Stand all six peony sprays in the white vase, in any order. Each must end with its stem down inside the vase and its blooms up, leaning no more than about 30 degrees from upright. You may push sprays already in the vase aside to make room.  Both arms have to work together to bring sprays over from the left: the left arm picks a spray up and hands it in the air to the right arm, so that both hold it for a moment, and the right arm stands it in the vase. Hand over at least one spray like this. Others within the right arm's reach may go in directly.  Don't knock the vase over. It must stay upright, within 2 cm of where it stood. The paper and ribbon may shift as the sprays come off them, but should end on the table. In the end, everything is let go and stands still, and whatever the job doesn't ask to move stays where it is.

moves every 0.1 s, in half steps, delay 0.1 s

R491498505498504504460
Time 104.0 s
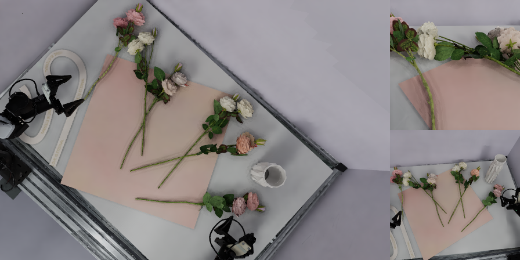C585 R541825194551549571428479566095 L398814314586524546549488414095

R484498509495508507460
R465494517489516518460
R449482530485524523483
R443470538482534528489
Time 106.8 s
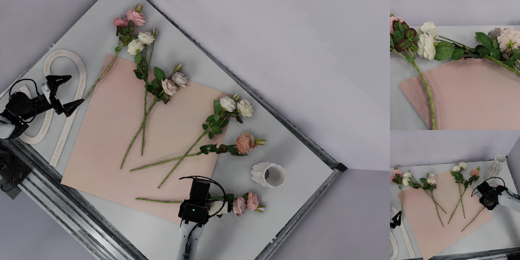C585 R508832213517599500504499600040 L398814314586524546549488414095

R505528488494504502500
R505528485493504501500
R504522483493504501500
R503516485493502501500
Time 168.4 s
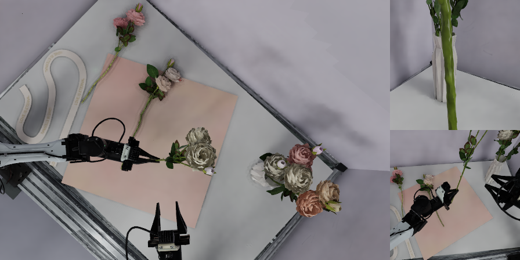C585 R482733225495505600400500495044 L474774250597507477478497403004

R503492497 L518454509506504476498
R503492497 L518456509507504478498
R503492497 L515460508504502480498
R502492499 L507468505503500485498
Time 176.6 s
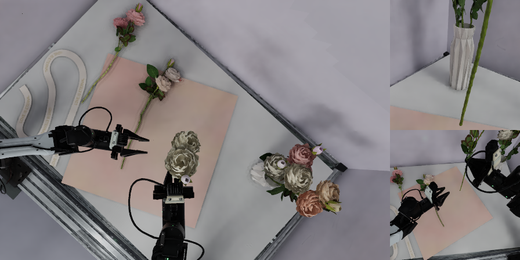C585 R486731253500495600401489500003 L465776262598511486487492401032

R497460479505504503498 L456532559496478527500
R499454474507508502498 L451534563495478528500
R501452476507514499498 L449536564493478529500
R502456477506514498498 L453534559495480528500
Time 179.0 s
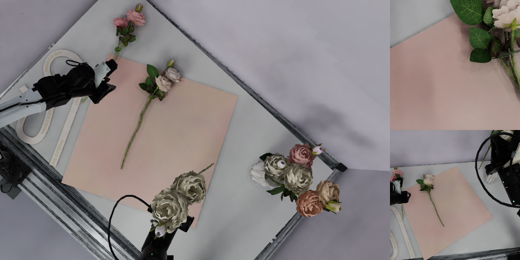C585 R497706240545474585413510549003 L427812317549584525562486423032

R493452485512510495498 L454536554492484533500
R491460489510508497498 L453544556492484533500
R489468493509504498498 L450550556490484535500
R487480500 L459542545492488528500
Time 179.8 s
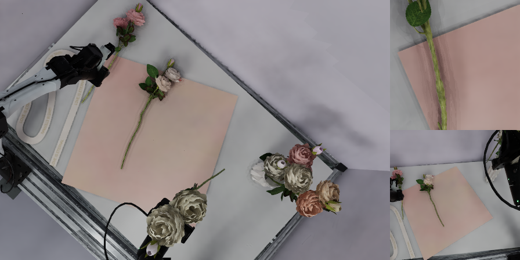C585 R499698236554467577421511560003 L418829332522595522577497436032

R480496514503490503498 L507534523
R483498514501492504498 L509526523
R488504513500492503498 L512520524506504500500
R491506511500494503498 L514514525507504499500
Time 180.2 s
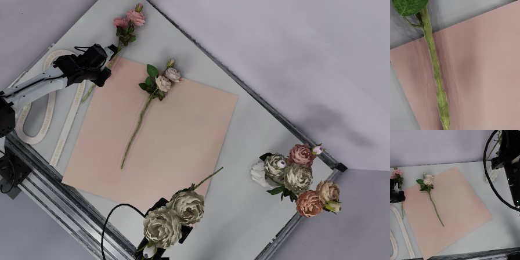C585 R498697236553466578420510559003 L417834332519596520577498436032

R494508508 L514510525507504499500
R497508505 L512508524507504499500
R497508505 L512508524507504499500
R498506504 L511510522507504499500
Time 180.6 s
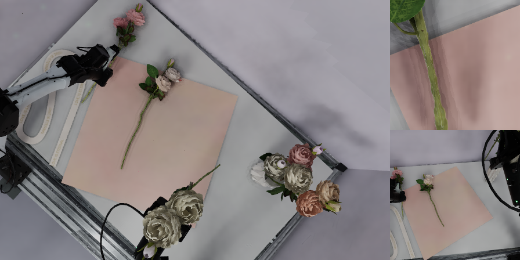C585 R497697237552466578418508557003 L418837333519596521577498436032

R500506503 L511508522506504498500
R500506503 L510504521506504498500
R501504502 L508498519506504498500
L509496516504504499500
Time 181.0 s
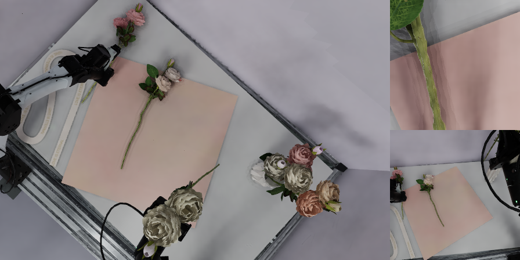C585 R497697237551466579418509557003 L419839334520596521577498437032

L507496515504504499500
L506496513504504499500
L503498510
L502498509
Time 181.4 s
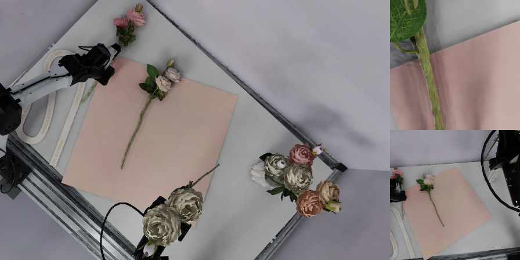C585 R497697237551466579418509557003 L419839335521595522577498437032

L502498506
hold
hold
hold
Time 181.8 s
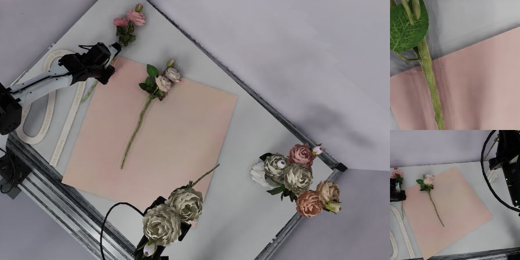C585 R497697237551466579418509557003 L420839336521595523576499436032

hold
R509506492503504500498 L500500500501500502468
R517512486504508502498 L500498500500500500468
R538522468510516502498 L500498500500500500482
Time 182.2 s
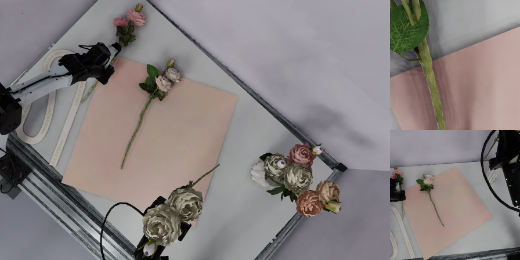C585 R497698238551466579418509557003 L420839336521595523576499435012

R560526447518526503498 L502498499
R557508441521524503498
R568488419529530504498 L500484497
R569474405537532503498 L499474496
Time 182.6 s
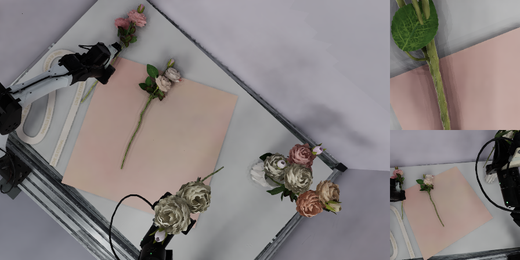C585 R501708238556469576422509562003 L420839336521595523576499435005

R563474407534530503498 L498470494
R570482406534532503498 L497448484499502498496
R571490408533534501498 L499424474502504496497
R562494416530530501498 L501418470502506493497
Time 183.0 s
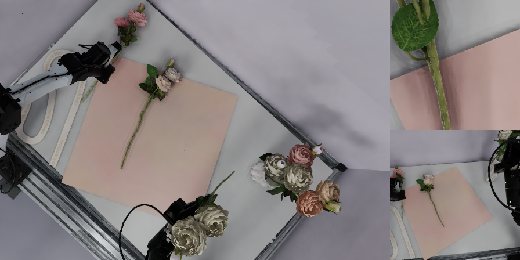C585 R510710230565462566429501571003 L420838336520595523576499435005

R562496416528532502498 L518400456507512484497
R560492413530530501498 L530396443509518477497
R558496417528530502498 L531412432507520478497
R561502430524528501498 L543424421506524474497
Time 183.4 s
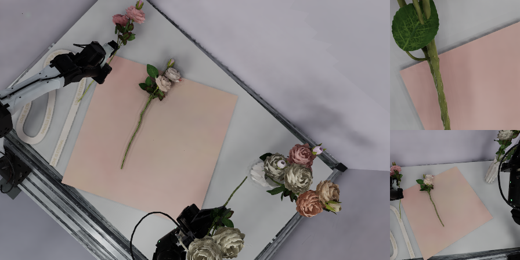C585 R518713223573457553439493579003 L420827334525593526575498433005

R559500442523524502498 L550430420508526469497
R556504458518520500498 L547436426508524469497
R554518483511516501498 L551428425511526467497
R551526504504510502498 L556420426513526463497
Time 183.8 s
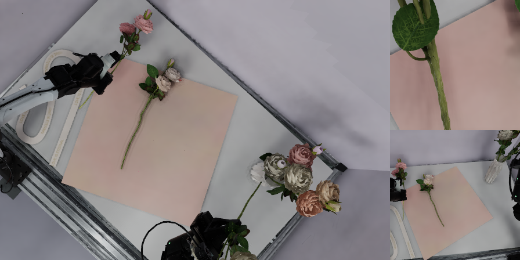C585 R526712216578452541447485584003 L426820324537589526567494426005

R547526512503506503498 L554422428511526464497
R542526512 L554420425512526461497
R535520510507502499498 L556420424512526461497
R528516508509500498498 L550426426511526464497
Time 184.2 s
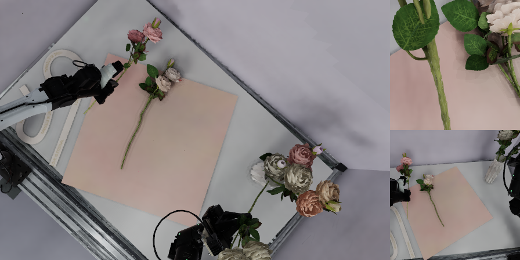C585 R533719219581455538451486586003 L433812315551582526558490419005

R524520506510498497498 L553422423511528464497
R522522505510498497498 L553418423512528461497
R520522502510498497498 L550422426511526464497
R520532504509498498498 L549420422512528461497
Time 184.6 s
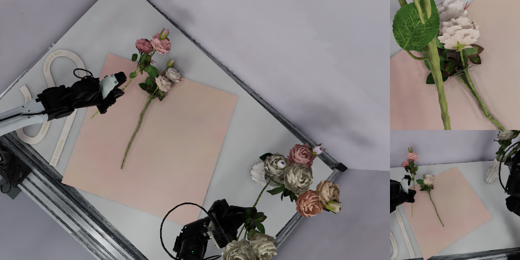C585 R537724221581454537452485586003 L440804306564573524547487413005

R521544506 L550416420513528460497
R522546505 L545420423512528461497
R528550508500498503498 L546414421512528461497
R533548511498498507498 L548410420513530460497
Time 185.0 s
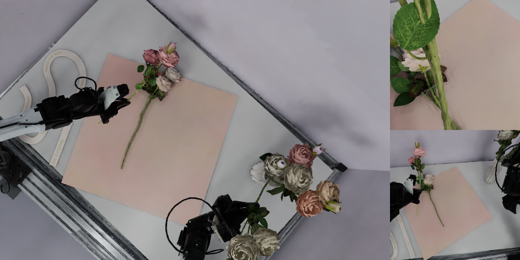C585 R540731224581454537452484586003 L447797297575563520536486408005

R533542511496498508498 L543414421512528461497
R540550519493500514498 L542414417512530461497
R549558527489500518498 L542412417512530461497
R552558530486502520498 L539414419512528461497
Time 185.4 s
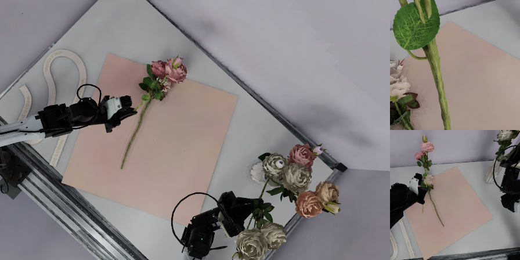C585 R544737226582458538452483586003 L454789288584552514524487404005

R552554527487502519498 L538410418513528460497
R550552525488502520498 L539406417513530457497
R548552519490502519498 L538410421513528460497
R545558519490502519498 L539408419512530458497
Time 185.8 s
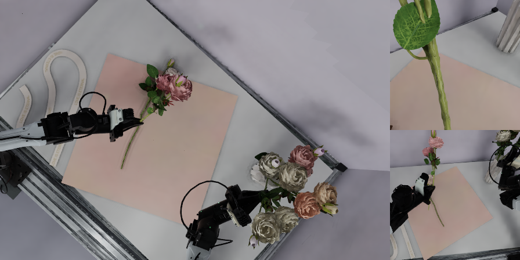C585 R549746230586468541453485587003 L461781279591540506511490401005

R543560516491504518498 L542408417513530460497
R540556513493504516498 L542410420513530460497
R537556510495504515498 L548408417513530460497
R534556506497504515498 L547410416512530458497
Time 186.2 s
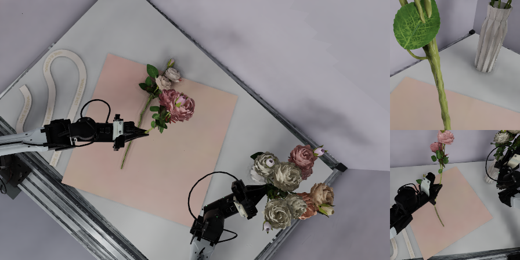C585 R555757234588479542454486588003 L467772268597525496498495400005

R529554504498504513498 L542414420512530461497
R527552504499502511498 L536416425510528463497
R523546502501502510498 L528422431510526465497
R523548502499504511498 L523428441510522468497
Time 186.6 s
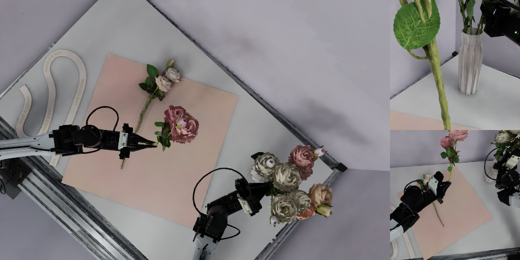C585 R557762235588482543454486588003 L473765261598515488488499401005

R523554499499504511498 L519438445508520472497
R524556498498506513498 L513444450506518476497
R523556496496506511498 L509452455506516479497
R523558496496506514498 L506456461504514480497
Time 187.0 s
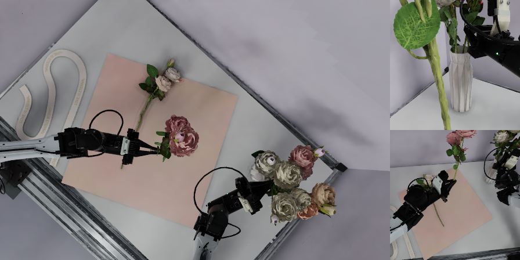C585 R557764236588482543454485587003 L477760256598507483482503402005

R522552495498506513498 L506458464506514482497
R518540493499504511498 L506458464504514483497
R519538492501504510498 L504458462504514483497
R519538492501506510498 L503460461504512483497
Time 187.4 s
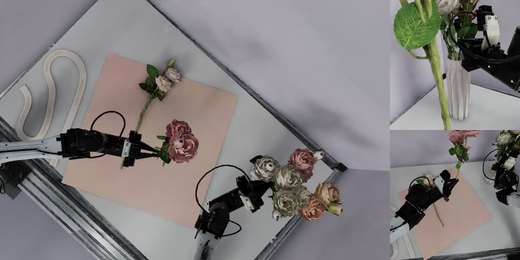C585 R558768236589485543454485588003 L479758254598504480480506402005

R518536490501506510498 L501466465503512485497
R516532491499504508498 L498470470502510487497
R513528491499504508498 L498472476501508489497
R515526490501504507498 L496472477501508489497
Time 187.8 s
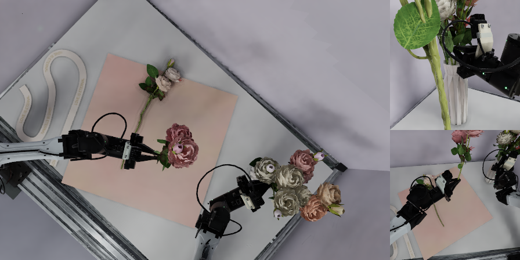C585 R559769236589486543455485588003 L479757252598502478478507403005

R513524491501504507498 L496472477501508489497
R512518490501504507498 L496472477501508489497
R509508489 L496474480502508490497
R505498490 L497480484502506493497
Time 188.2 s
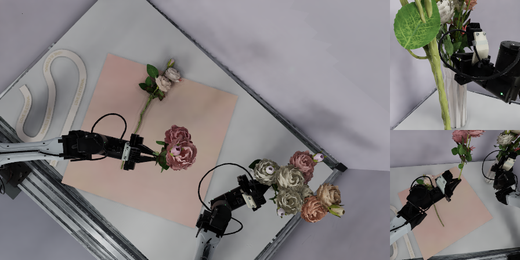C585 R560773237589489543455484588003 L479756251597500477477508403004

R501492492 L498486494
R499490493 L499494498
R499490493
R500490494
